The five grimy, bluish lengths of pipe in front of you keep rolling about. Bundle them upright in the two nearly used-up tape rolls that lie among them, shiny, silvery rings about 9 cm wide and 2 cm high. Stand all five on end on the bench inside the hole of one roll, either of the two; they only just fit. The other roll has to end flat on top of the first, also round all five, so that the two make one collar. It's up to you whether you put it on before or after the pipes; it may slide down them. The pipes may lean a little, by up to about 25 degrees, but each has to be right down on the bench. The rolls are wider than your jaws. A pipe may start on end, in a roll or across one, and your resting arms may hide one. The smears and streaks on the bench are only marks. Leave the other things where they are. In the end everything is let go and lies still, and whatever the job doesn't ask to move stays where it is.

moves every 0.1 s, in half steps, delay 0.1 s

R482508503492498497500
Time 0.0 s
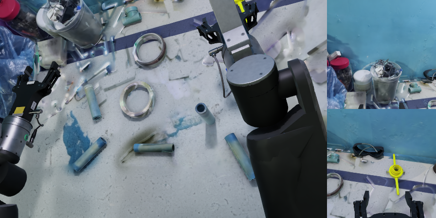C565 R484633337480558579597499525071e513627214 L377634325504528596600497497070e382623181

R463516505486494497500
R445518510480492496490
R441522511478492494490
R441526511473490486486e604446630
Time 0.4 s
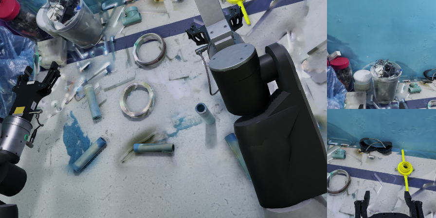C565 R475636338477566571596502529062e517625225 L377634325504528596600497497070e382623181

R435532513469488484491e577440644
R453528510475490484494e551448616
R453528512475490482491e519452614
R448522518477490484492
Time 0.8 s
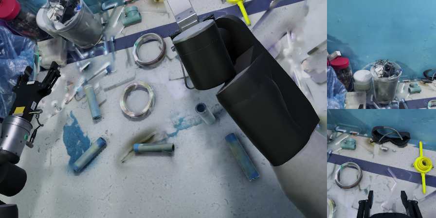C565 R465642338477578559594502534053e526619241 L377634325504528596600497497070e382623181

R457510517485494491495
R455510515487494493491e479470567
R451516510483492493492e477464568
R457514513485492491494
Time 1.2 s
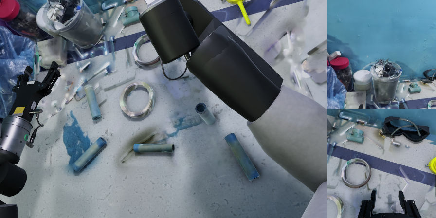C565 R455646339480587546592501539042e523613256 L377634325504528596600497497070e382623181

R475504512492496493500
R477506506492498495491e493472538
R478510504490498495492e499464540
R483506511494496494495
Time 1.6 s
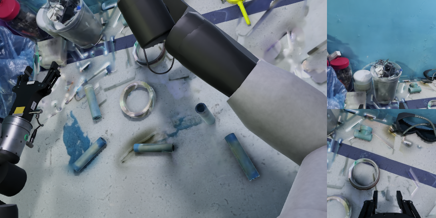C565 R449648340482591538591501542034e519608265 L377634325504528596600497497070e382623181

R485504509496498496500
R484504503494498498500e498470528
R484506503494498498500e504464532
R493502510496498496500
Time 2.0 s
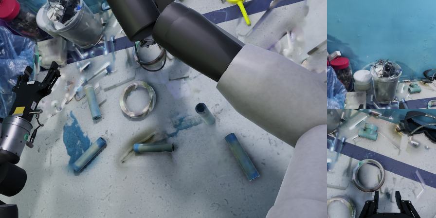C565 R445650341483593533590501543032e517603270 L377634325504528596600497497070e382623181

R491504507496498496500
R490504503
R492502501e505474518
Re511474515
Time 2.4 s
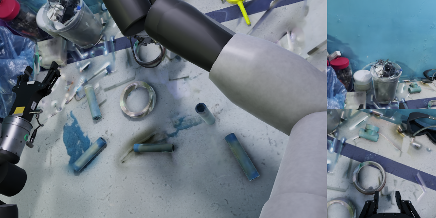C565 R443651342484594531590500544032e516600273 L377634325504528596600497497070e382623181

R508498507
R504500502
hold
hold
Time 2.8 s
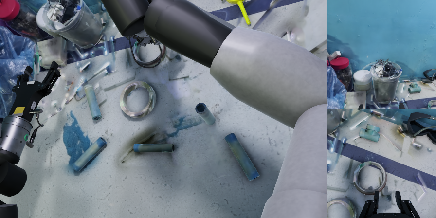C565 R443650342485594531590500545032e517598275 L377634325504528596600497497070e382623181

hold
R498514506498500500500
R497530510
R493544511
R491548509e495482514
R494534504e503472518
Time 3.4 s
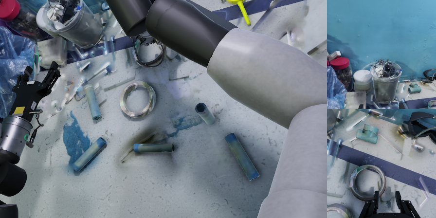C565 R442657344484594531590501544032e516598275 L377634325504528596600497497070e382623181

R503522512
R499522514
R495526508
R496522504e495484512
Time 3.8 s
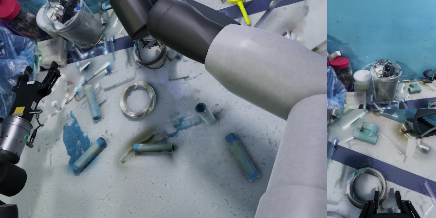C565 R441662346485594531590500544032e515595277 L377634325504528596600497497070e382623181

R496516502e499478514
R501512508
R501512508
R498514506
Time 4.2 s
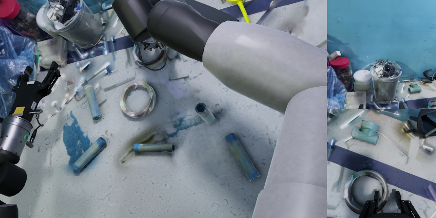C565 R441666347485594530590500544032e514593279 L377634325504528596600497497070e382623181

R496514504
R496510502e497488508
R498504500500500500469e499486508
R502498502500498498469
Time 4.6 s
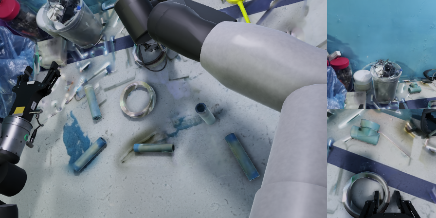C565 R440668347485594530590500545020e513592280 L377634325504528596600497497070e382623181

R502498502500500500481
R500500500500500500490
R500500500500500500490
R500500500500500500490
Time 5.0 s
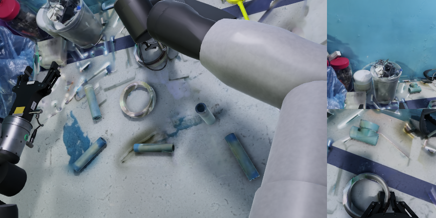C565 R440668348485594530590500545011e514591280 L377634325504528596600497497070e382623181

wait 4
R498484498
R498470496
R492460479
R489462461
R483474440
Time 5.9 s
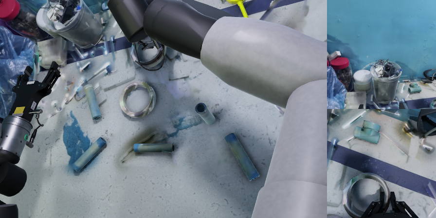C565 R440662344486594530590499544011e515591280 L377634325504528596600497497070e382623181

R481486432
R481492430e521502492
R483494432e517500493
R489494441
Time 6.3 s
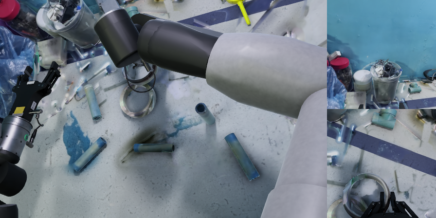C565 R436659332485594530590500544011e519592278 L377634325504528596600497497070e382623181

R486496447
R489500455
R492500471e508484507
R496504478e505478510
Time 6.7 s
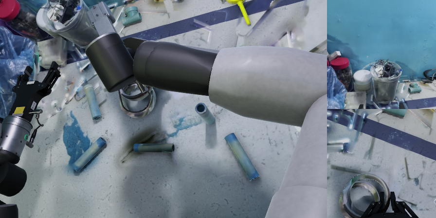C565 R434659322485594530590500544011e520593277 L377634325504528596600497497070e382623181

R497500486
R495502484
R495502484
R495504484e503482508
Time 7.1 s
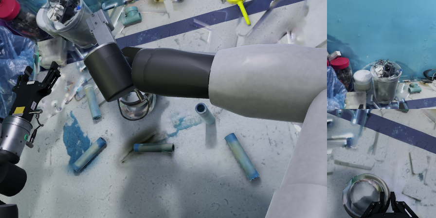C565 R434659319485594530590500544011e521590278 L377634325504528596600497497070e382623181

R495504484e503476512
R499500490
R497500490
R498500494
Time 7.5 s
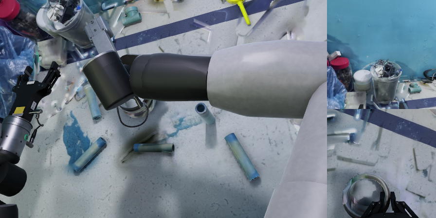C565 R433660316485594530590500544011e521588280 L377634325504528596600497497070e382623181

Re502488506
Re502488506
hold
hold
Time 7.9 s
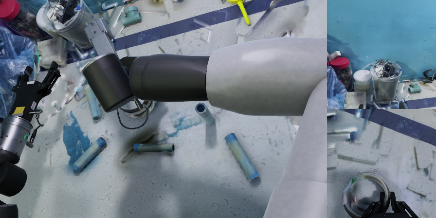C565 R433660315485594530590500544011e521587280 L377634325504528596600497497070e382623181

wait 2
R498502500
R498506500
R498510498
R498514498e497486508
R498514498e497482510
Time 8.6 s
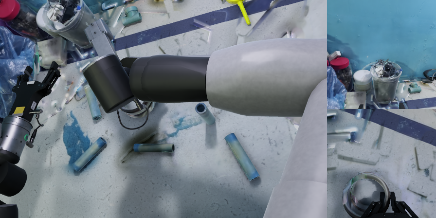C565 R432661315485594530590500545011e521587280 L377634325504528596600497497070e382623181

R502508504
R502504504
hold
hold
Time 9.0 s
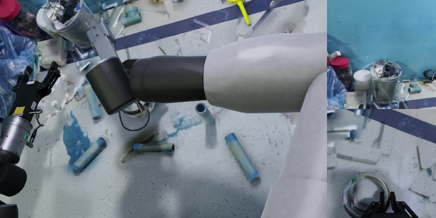C565 R433663315485594530590500545011e520585281 L377634325504528596600497497070e382623181

hold
hold
R500500500500500500516
R500500500500500500516
R500500500500500500514
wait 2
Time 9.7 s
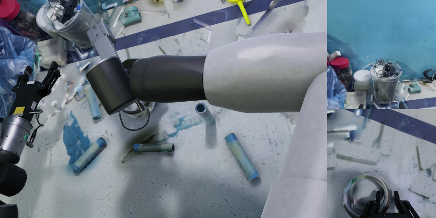C565 R433663315485594530590500545026e520585281 L377634325504528596600497497070e382623181

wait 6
R500486500
R500470500502500502500
R506456500508498505500
R514452501511498507500
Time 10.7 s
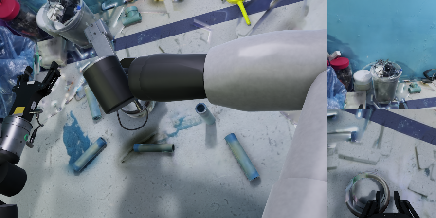C565 R433660315484594531589500545026e522584281 L377634325504528596600497497070e382623181

R526456496519498510500e553472488
R537462493527498514500e568474475
R548470482529496514506
R552474478529498514506
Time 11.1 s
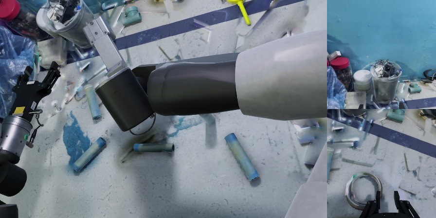C565 R439650315475584549589500546028e534579276 L377634325504528596600497497070e382623181

R550478472529498516506
R550478472529496516500
R554482470527496516500
R554482472527498516500
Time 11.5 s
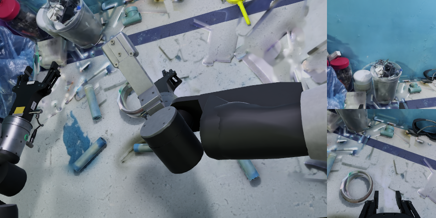C565 R447643312463566566587500549033e549578265 L377634325504528596600497497070e382623181

R557488464527500516505
R557494458527498516505
R558506444521498514506
R559512438519500512500
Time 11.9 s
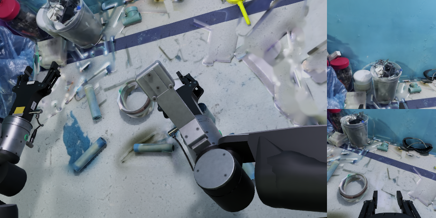C565 R456639307455546576586500551037e558575253 L377634325504528596600497497070e382623181

R549514444515500509500
R551520444511500507500
R549516440513500507500
R549518440513500507500
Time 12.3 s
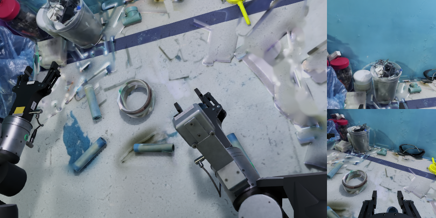C565 R465639296451531581586500552040e563574244 L377634325504528596600497497070e382623181

R533518458506500504500
R529516468504502502505
R524506472508502505505
R522510470506500504500e504508480
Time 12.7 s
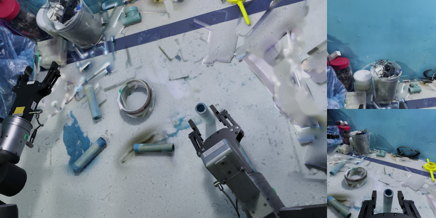C565 R471640288449522583586500552042e564574240 L377634325504528596600497497070e382623181

R518510475506500502500e504506480
R518508479504500500500
R515508483502500502500
R513502489504500502500
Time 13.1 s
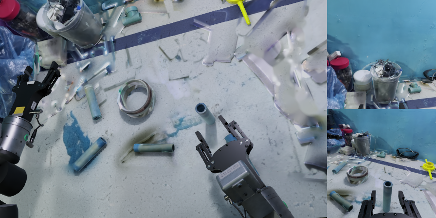C565 R474641283448517584585500553044e565575238 L377634325504528596600497497070e382623181

R513504489
R511504487502500502500
R511504487504502502500
R507506492
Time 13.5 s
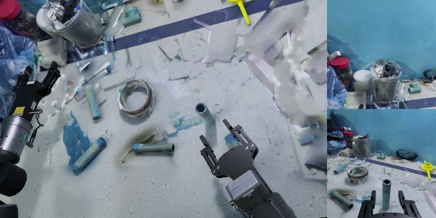C565 R476641281448514584585500553044e565576237 L377634325504528596600497497070e382623181

R502504496
Re503498490
hold
hold
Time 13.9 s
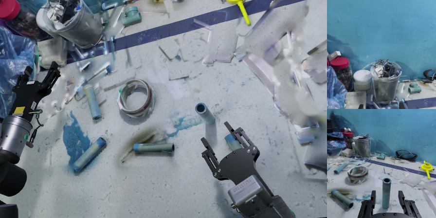C565 R476641280448513584585500552044e565577236 L377634325504528596600497497070e382623181

hold
hold
hold
hold
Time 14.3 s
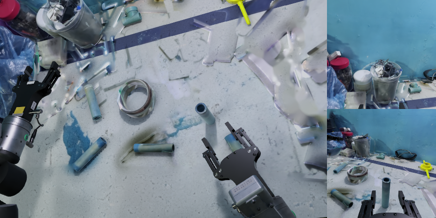C565 R477641280448514585585500552044e565577236 L377634325504528596600497497070e382623181

hold
hold
R493510511
R488522523
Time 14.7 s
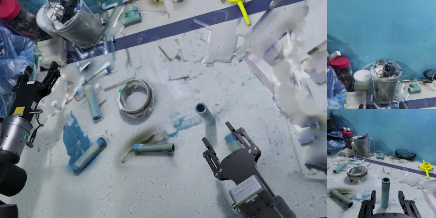C565 R477642281449514585585500552044e565577236 L377634325504528596600497497070e382623181

R479526534
R477526538
R482514527
R484508525e494512500
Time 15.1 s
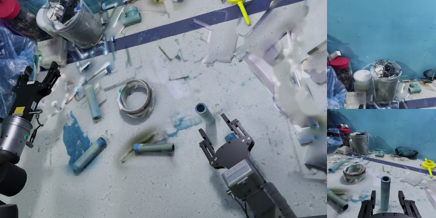C565 R474647287449514585586500552044e562582239 L377634325504528596600497497070e382623181

R484508525e496512498
R486508523
R489506517
R491502513
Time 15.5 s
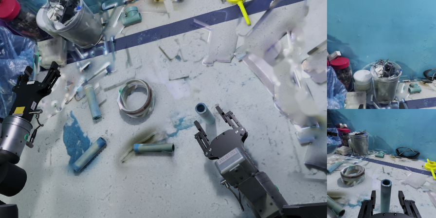C565 R471649291449514585585500552044e561584239 L377634325504528596600497497070e382623181

R491500513
R491502513
R491500515
R491500515
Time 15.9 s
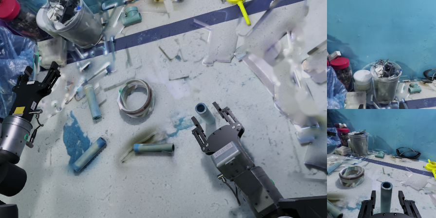C565 R469649293449514585585500552044e560585240 L377634325504528596600497497070e382623181

R491500511
R496500506500500500460
R498500502500500500460
R498498502500498500469
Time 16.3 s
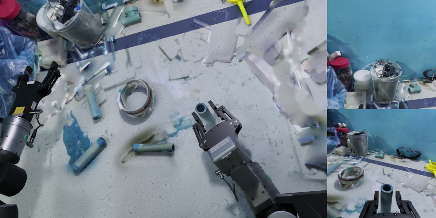C565 R469650295449514585586500552022e560586241 L377634325504528596600497497070e382623181

R498498500500498500479
R500498502500500500479
R500498500500500500479
hold
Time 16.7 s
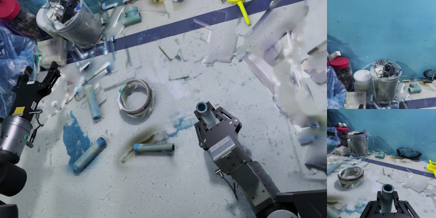C565 R468649295448514584585500552022e560585241 L377634325504528596600497497070e382623181

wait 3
R496484498
R496468500
R482458501
R470458504
R448462504
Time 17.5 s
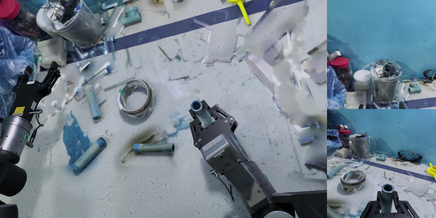C565 R466644295448515584585499553022e561584241 L377634325504528596600497497070e382623181

R433470505
R438478503
R437482505
R431486507e467552505
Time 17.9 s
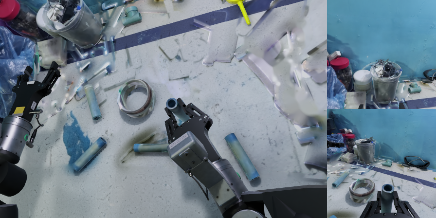C565 R455639295448515584585499552022e557589244 L377634325504528596600497497070e382623181

R423482506e462558503
R427488508
R427490516
R442492518
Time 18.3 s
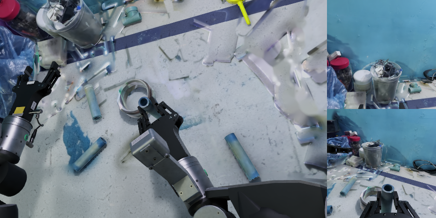C565 R441637297448515584585499553022e550598246 L377634325504528596600497497070e382623181

R448494528e461538505
R445500540e458540505
R464500527
R474502530
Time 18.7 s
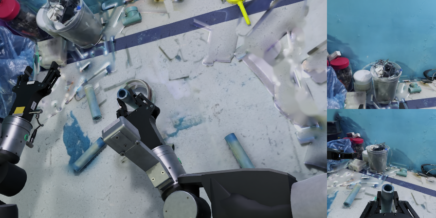C565 R430636302448514584585500553022e542605249 L377634325504528596600497497070e382623181

R477508536
R477504542
R486500525
R488500521
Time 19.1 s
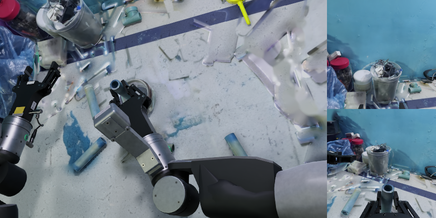C565 R426637308448515584585500553022e537607251 L377634325504528596600497497070e382623181

R488504521
R488502523
R490502519e488510497
R493502515e490510497
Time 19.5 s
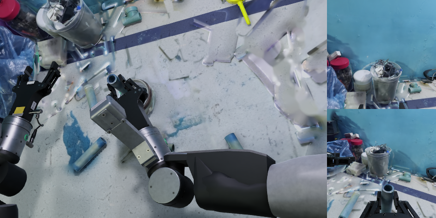C565 R423638312448514584585500553022e535608252 L377634325504528596600497497070e382623181

R495504514
R493504513
R493502517
R495500512
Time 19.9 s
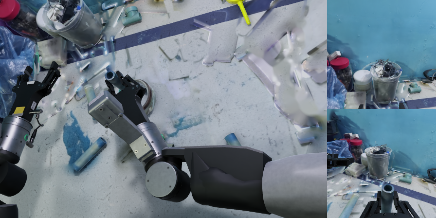C565 R422639314448514584585500553022e534609252 L377634325504528596600497497070e382623181

R500498506
hold
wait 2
R500504504
R498510502
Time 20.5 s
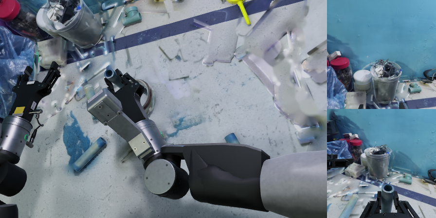C565 R421639315448514584585500553022e533609253 L377634325504528596600497497070e382623181

R498514502
R498516500
R500512498
R500514496
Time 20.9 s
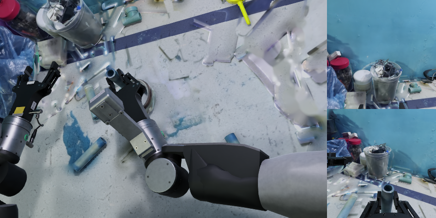C565 R421641316448514584585500552022e532610252 L377634325504528596600497497070e382623181

R498516498
R498516498
R498514498
R500516496
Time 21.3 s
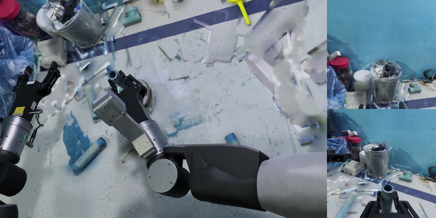C565 R421643316448514584585500552022e532611252 L377634325504528596600497497070e382623181

R500518496
R498518498
R496516500
R498514500
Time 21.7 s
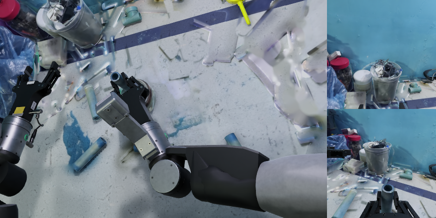C565 R421646316448514584585500552022e531611252 L377634325504528596600497497070e382623181

R498516500
R498516500
R496516500
R496514500
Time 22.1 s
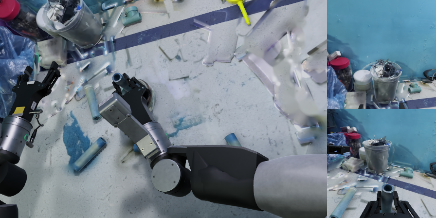C565 R421648316448514584585500552022e530612252 L377634325504528596600497497070e382623181

R498514498
R500508498
R500506496
R498502498e499506492
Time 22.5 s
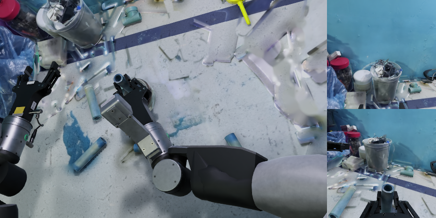C565 R421650316448514584585500552022e529613251 L377634325504528596600497497070e382623181

hold
hold
hold
R500502498500502500514
